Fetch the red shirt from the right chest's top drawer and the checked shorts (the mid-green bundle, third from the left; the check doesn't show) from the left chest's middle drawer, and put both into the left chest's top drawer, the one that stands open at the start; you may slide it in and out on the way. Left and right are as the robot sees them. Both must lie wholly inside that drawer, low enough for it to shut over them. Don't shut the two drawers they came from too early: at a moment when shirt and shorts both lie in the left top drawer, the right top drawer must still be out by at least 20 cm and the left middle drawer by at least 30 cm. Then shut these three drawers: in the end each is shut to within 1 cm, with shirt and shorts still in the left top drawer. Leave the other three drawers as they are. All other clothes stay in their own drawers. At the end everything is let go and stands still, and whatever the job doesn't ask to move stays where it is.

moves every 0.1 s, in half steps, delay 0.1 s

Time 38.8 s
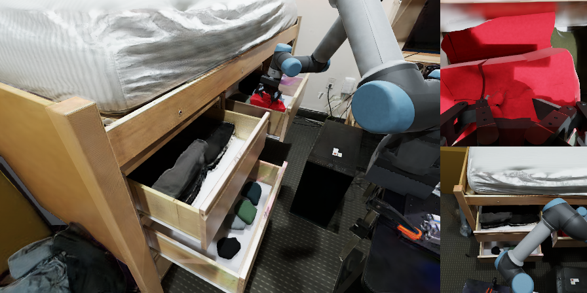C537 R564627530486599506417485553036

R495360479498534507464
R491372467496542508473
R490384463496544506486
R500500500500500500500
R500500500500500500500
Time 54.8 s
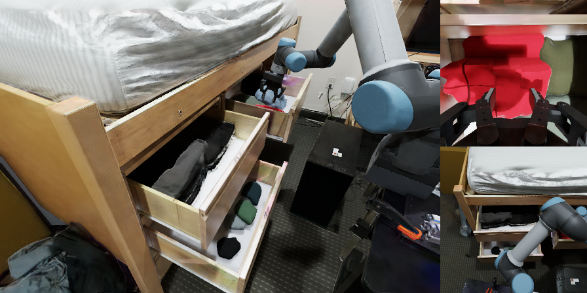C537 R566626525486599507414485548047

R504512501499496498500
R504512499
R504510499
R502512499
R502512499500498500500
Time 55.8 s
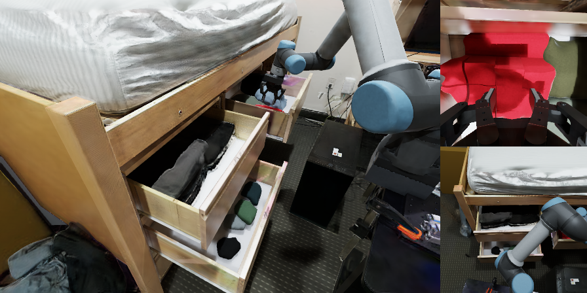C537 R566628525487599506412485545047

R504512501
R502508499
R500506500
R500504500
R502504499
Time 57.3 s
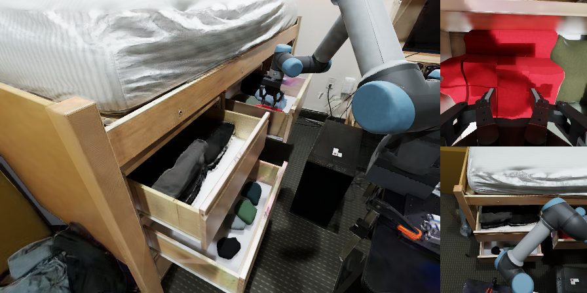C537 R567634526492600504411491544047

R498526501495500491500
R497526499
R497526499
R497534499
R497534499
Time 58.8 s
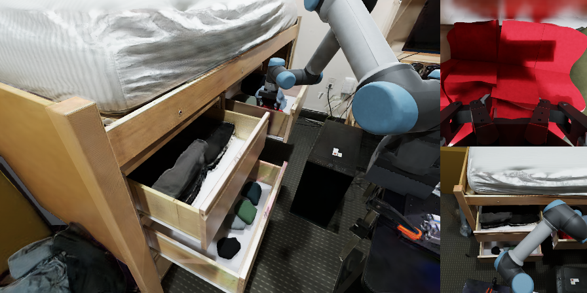C537 R567650527497600502410496544048

R499518492
R499518492
R499518492
R499518492
R499514492
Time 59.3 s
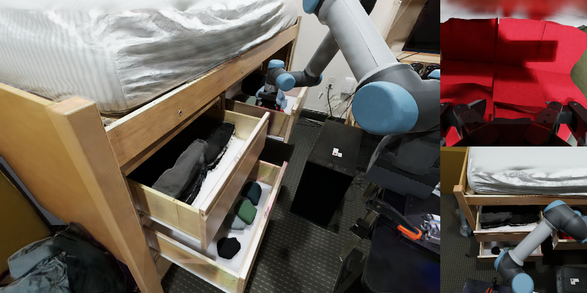C537 R567652527497600502410496544048

R500514494
R500512494
R500510494
R500508494
R500510494
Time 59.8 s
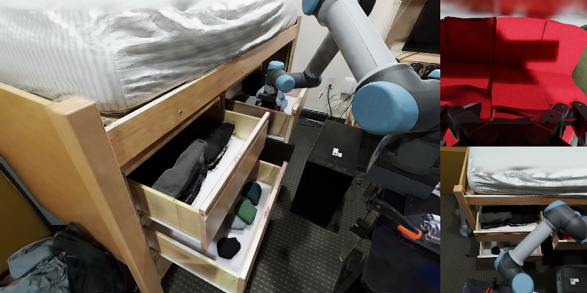C537 R567653527497600502410496544048

R500512494
R500512494
R500512494
R500514494
R499512492
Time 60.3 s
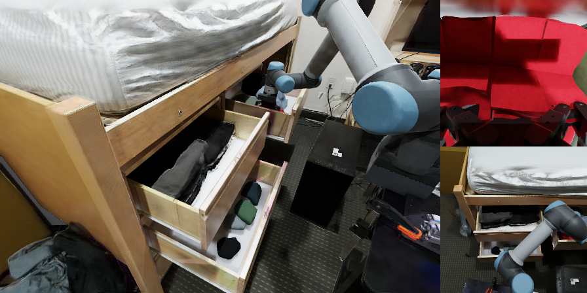C537 R566654527497600502410496544048

R499514492
R501516489
R501518489
R502516487
R501516485
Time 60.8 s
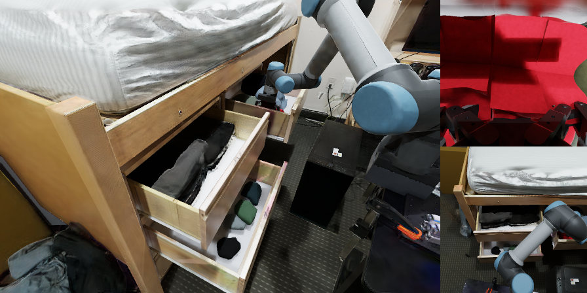C537 R566654528496600503410495544048

R501516485
R501516485
R501516485
R501516485
R501516485
R501516485
R501516485
R500510481
R499506479
R499506479496500499460
R499508484497500499460
R498508488497500499460
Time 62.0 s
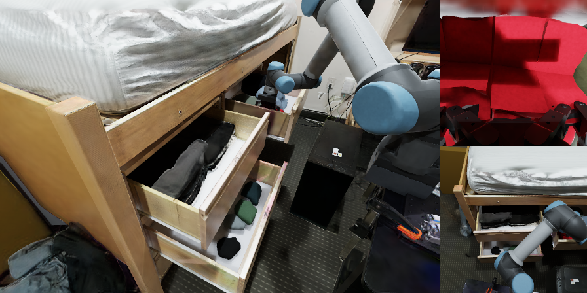C537 R566654527496600503410496544047

R498508488
R498508488
R498508488
R500508487
R500508487
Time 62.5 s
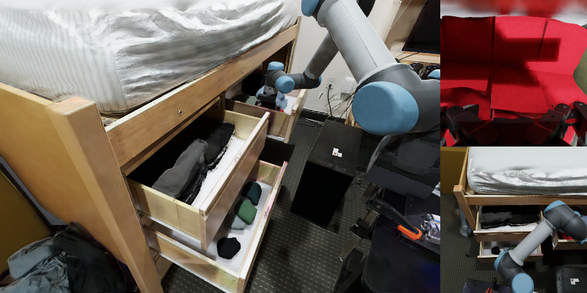C537 R566654527497600503410496544047

R500508487
R498508488
R498508488
R500508487
R500508487
R500508487
R500508487
R500508487
R500508487
R500504487
R500500487
R500496487
R499492490
R499488490
R499486492
R499486492498500501460
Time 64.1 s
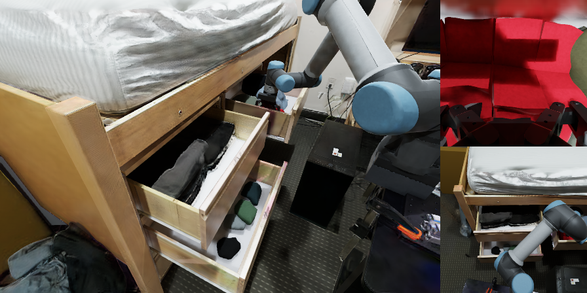C537 R566652526497600502410496544044

R498486494498500501460
R498486494498500501460
R499486496
R499490496500500500460
R499494496500500500460
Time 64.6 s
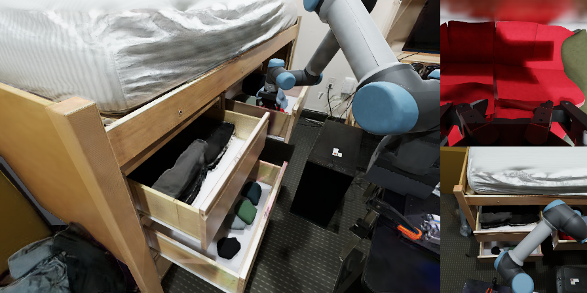C537 R566650526497600502410496544041

R499496496500500500460
R499496496
R499496496
R499496496
R499496496
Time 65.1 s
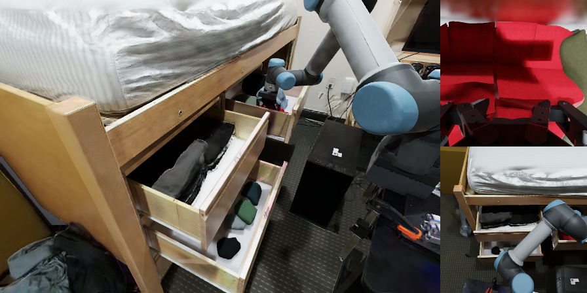C537 R566650526497600502411496544040

R499496496
R499496496
R499496496
R499498496
R499498496
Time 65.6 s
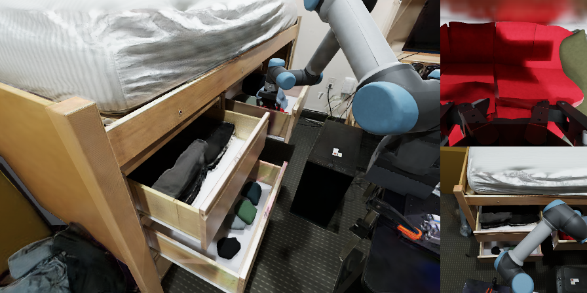C537 R566650526497600502411496544040

R499498496
R499498496
R499498496
R499498496
R499498496
R499498496
R499498496
R499498496
R499498496
R499498496
R499498496
R499494496
R499488496
R499484496
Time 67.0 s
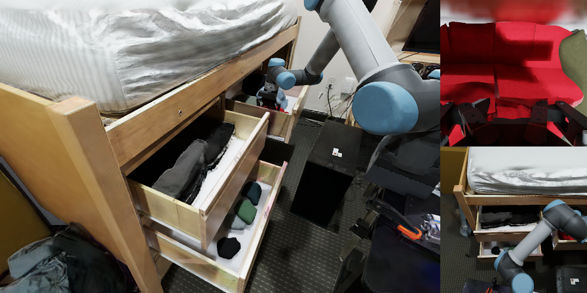C537 R566649526497600502411496544039

R499482496
R499482498
R497480499
R498478501
R498476501
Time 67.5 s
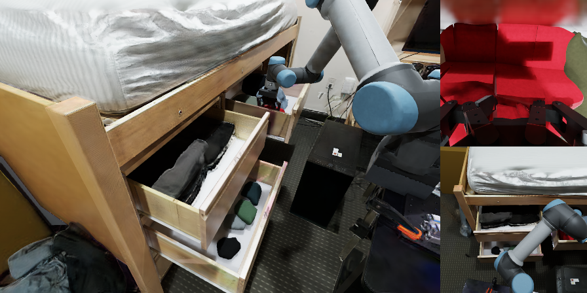C537 R566647526497600501410496544039

R498478501
R498478501
R499484503
R499488503
R499490503
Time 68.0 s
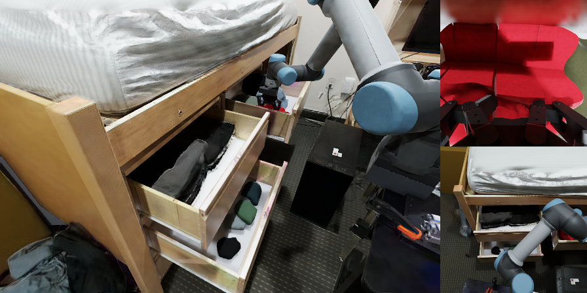C537 R566645525497600501410496544039

R499492503
R498492501
R498494501
R498496501
hold
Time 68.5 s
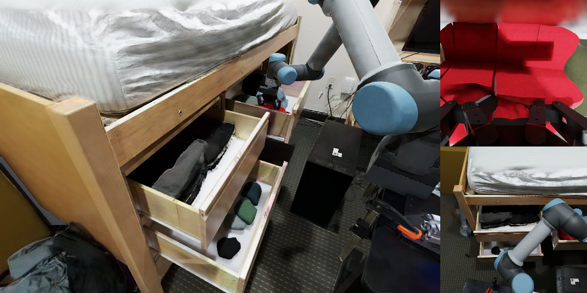C537 R566644526497600502410496544039

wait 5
R501492502
R501486502
R500480500
R499478498
R501474497
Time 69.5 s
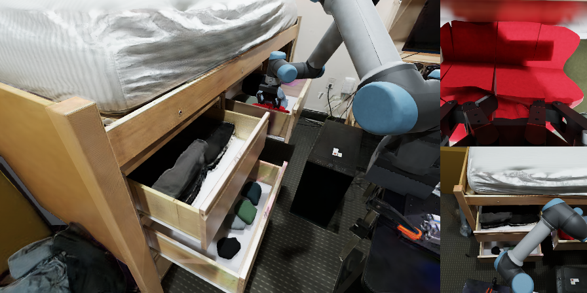C537 R566641526497600502411496544039

R501472497
R501472497
R501472497
R501472497
R501474497
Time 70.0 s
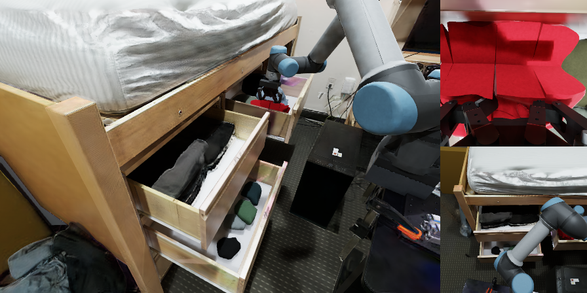C537 R566634526497600502411496544039

R501480497
R501484497
R501492497
R501496497
hold
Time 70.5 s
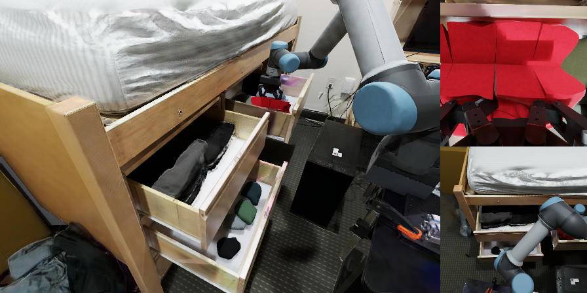C537 R566630526497600502411496544039

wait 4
R502488499
R502476499
R502456499
R502448499501500502490
R503436501
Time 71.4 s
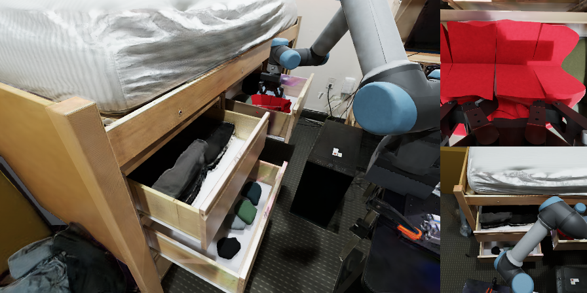C537 R566624526496600502411496544039

R504432501502500506490
R504426501
R504428501502500506490
R502428499502502506490
R503428497502502506490
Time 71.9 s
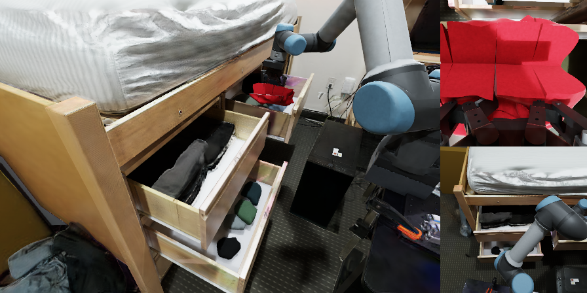C537 R566610525493600503411493544039

R504426486502508506490
R506426479503514508490
R505430465501526510490
R504434456501532510490
R501454460499530509490
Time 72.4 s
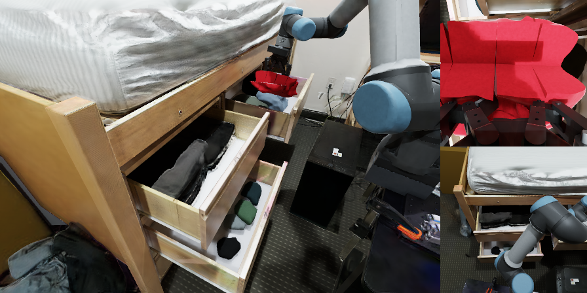C537 R567594521488599505417487554039

R497472467500524506490
R494486475497520505490
R493486473499520503490
R492486477499516503490
R489490474499516503490
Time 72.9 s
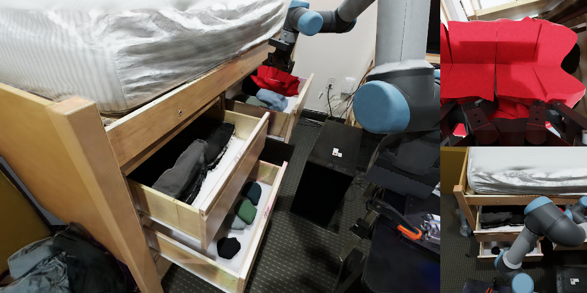C537 R566588513485599507429485568039

R487494475499516503490
R486496471497518503490
R484494472499518503490
R485494475499516503490
R485496473499516503490
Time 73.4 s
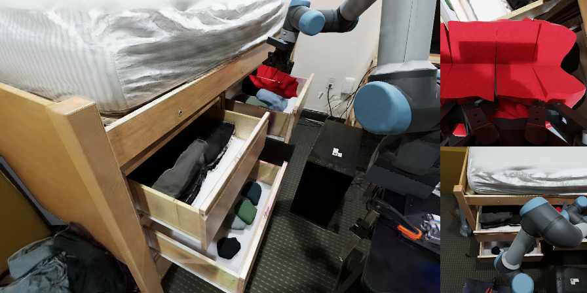C537 R563586506484598507440485578039

R485498473497518503490
R483498470497520503490
R482498472499518503490
R485498473499516503490
R483498474499516503490
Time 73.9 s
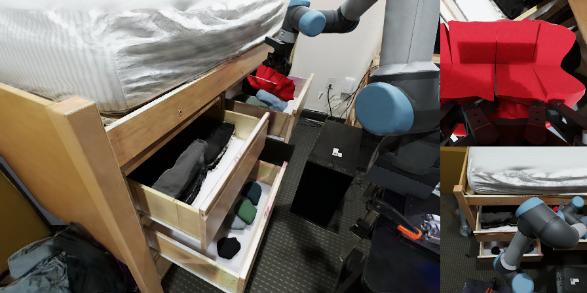C537 R560586500483598508451485586038

R485498473497518503490
R482498472497518503490
R482498472497518503490
R483498474499516503490
R485498473499516503490
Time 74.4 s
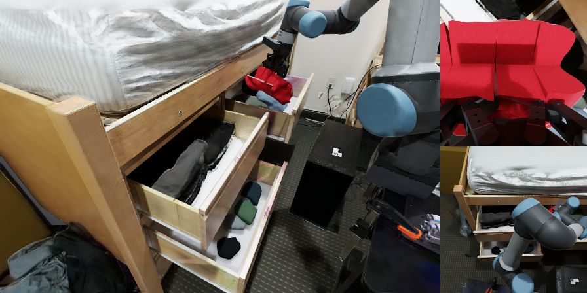C537 R557586494483598507462486592038

R485498473499516503490
R482498472496518501490
R482498470496518501490
R482498472497518503490
R482498472499516503490
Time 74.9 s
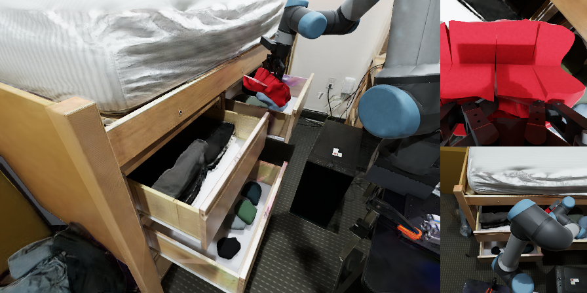C537 R554585487482598508477488597038

R483498474499516503490
R482498472499516503490
R482498472497518503490
R480498473497518503490
R480498473497516503490
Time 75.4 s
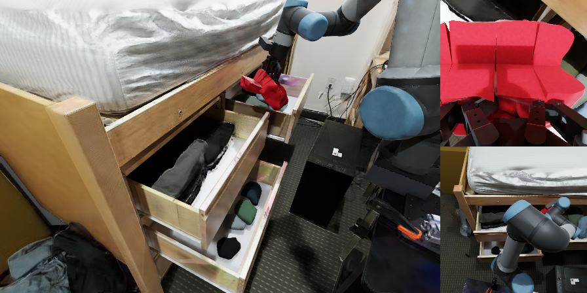C537 R550585481481598508490490599038

R480500473499516503490
R478500473499516503490
R478498473499516503490
R481498475497514503490
R481498475497514503490
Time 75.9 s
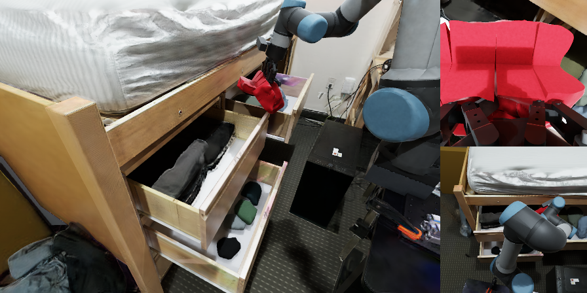C537 R546584476481598509501491600038

R479500475497514503490
R477498474499516503490
R477498474499516503490
R480498479499512503490
R480500479499512503490
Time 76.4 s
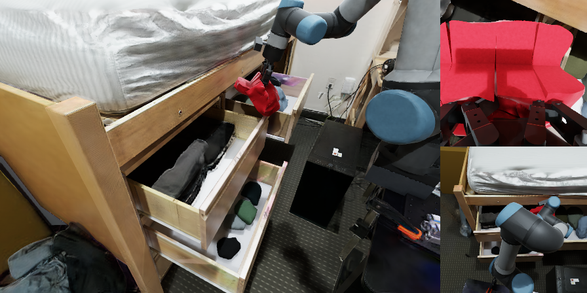C537 R542584470480598509513493599038

R480500479499512503490
R477500474497514503490
R477498476497514503490
R480498479499512503490
R480500479499512503490
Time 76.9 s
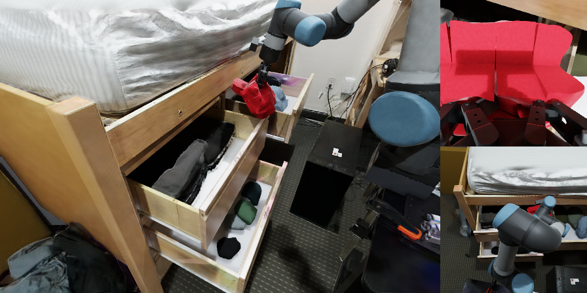C537 R537584465479597509523496597038

R480500479499510503490
R478500480499512503490
R481500481499510503490
R482500483499510503490
R487500485499508503490
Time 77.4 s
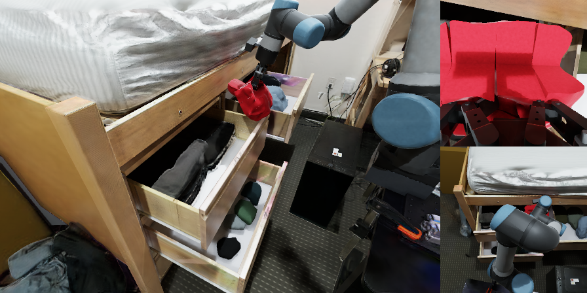C537 R533584460478597510532497595038

R487500487499508503490
R488500489499506503490
R487500487499506503490
R488500489501506502490
R490500489
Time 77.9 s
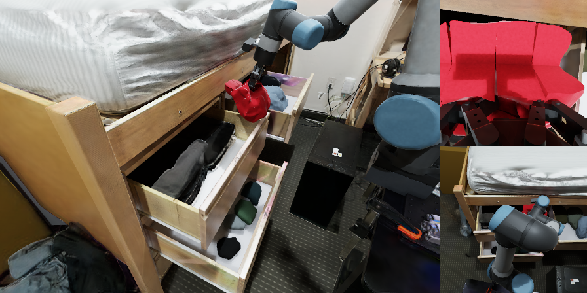C537 R530584458477597511537499593038

R490500491501504502490
R490500491499504503490
R491500492
R494500494
R494500496500502500490
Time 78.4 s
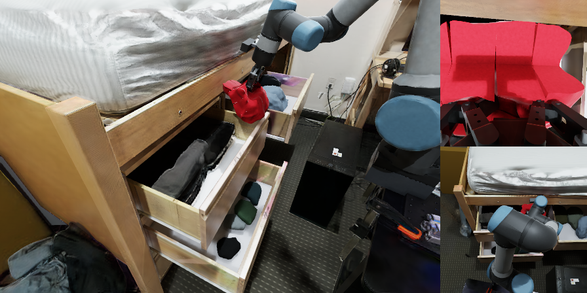C537 R529584456476597511540499592038

R494498496
R494498496500504500490
R494500496
R495500497501504502490
R495500497
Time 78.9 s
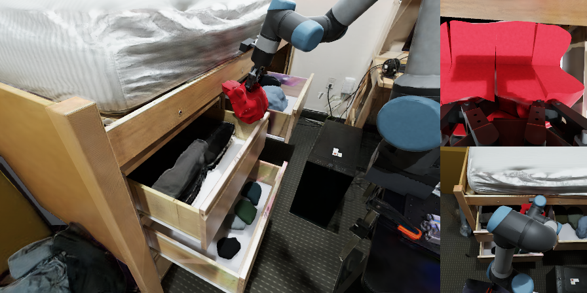C537 R528583455477597512542499591038

R494500496
R494500496498502501490
R494500496
R495500497
R495500497501502502490
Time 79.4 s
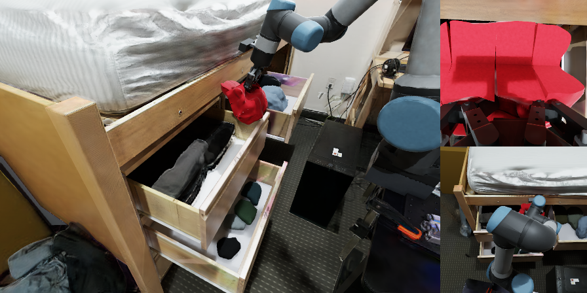C537 R527583454476596511543500590038

R495500497
R495500497
R495500497
hold
hold
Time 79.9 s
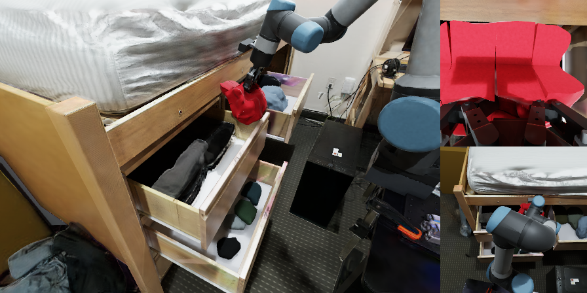C537 R526583453476596511544500590038

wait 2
R494510502
R493522504
R491532505
R491534505
R492534503
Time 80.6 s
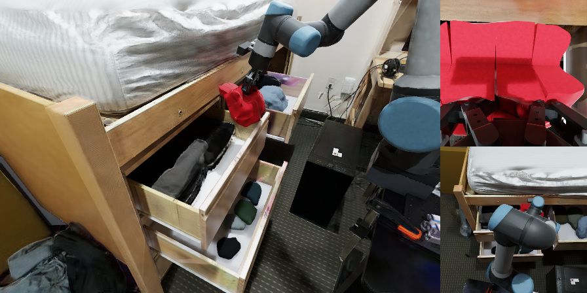C537 R525588454475596512544500590038

R493534504
R495534504499502498490
R496536501
R496534501
R496534501497500499490
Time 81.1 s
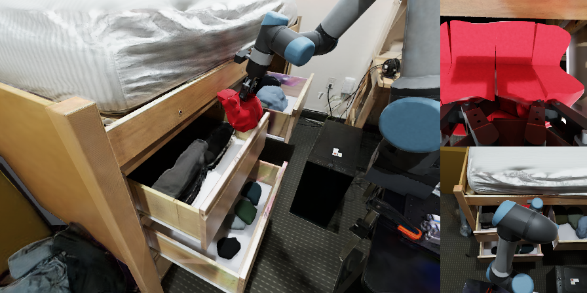C537 R524594454476596512545500590038

R494536502497500497490
R494536502
R492536503499500496490
R493534504
R491534505499500496490
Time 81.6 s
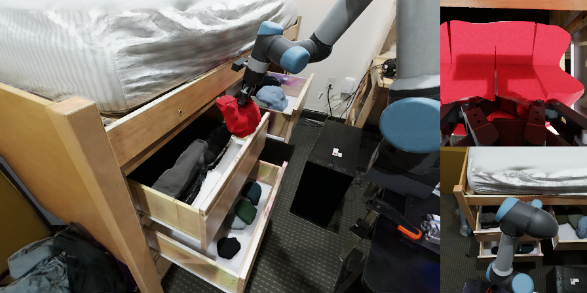C537 R522602455478597511545500590038

R491534505
R491534503499500496490
R491534503
R491534505497500497490
R491534505
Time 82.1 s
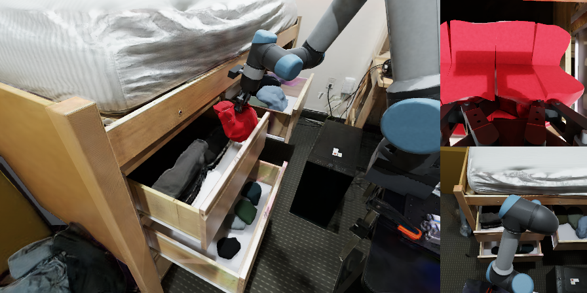C537 R520608456480597510545500590038

R493534504
R492536503499500498490
R494536502
R494536502
R496536501
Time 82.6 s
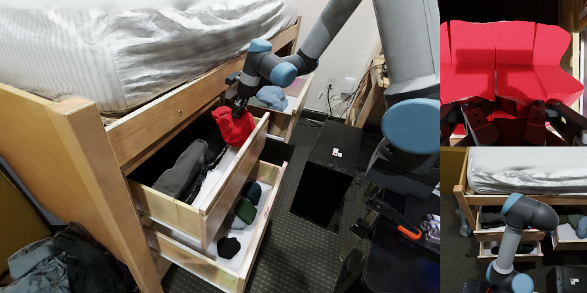C537 R518615457481598509545500590038

R494536502
R496536501
R496536501
R496536501
R496536501
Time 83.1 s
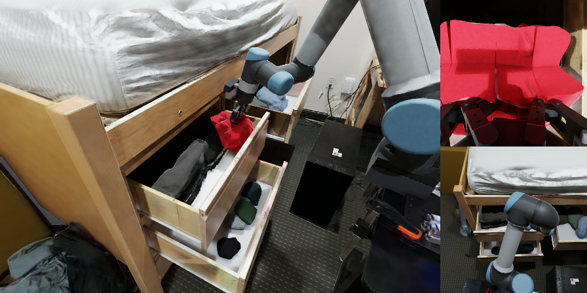C537 R517623457481598509544500590038

R496534501501500502490
R494534502
R492532503
R495532504
R495532504
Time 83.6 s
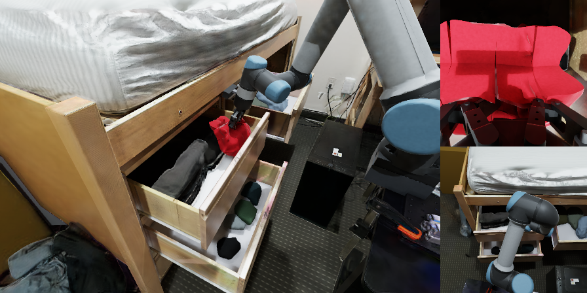C537 R516628458480597510544500590037

R492532503501500502490
R492530503
R492530503
R494526502
R494522502
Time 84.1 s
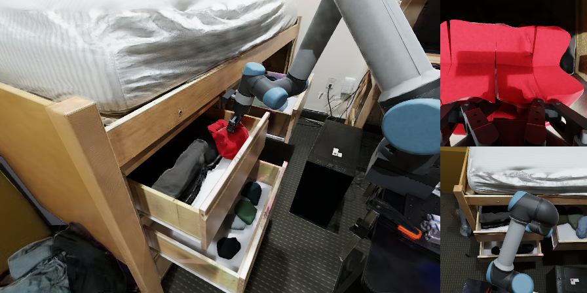C537 R514635459479597511544500590037

R497514499500500500540
R499510498500500500540
R503508497500500500540
R503506497497500499540
R503506497497500499530
